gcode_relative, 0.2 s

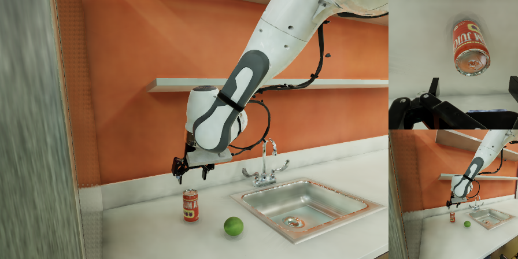R 633 198 148, 37 0 -93, 0 100 0, 84. Camera -52 452 434, 92 -36 -14, -37 -93 -4

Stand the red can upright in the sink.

G91 G1 X3.1 Y2.2 Z-19.9
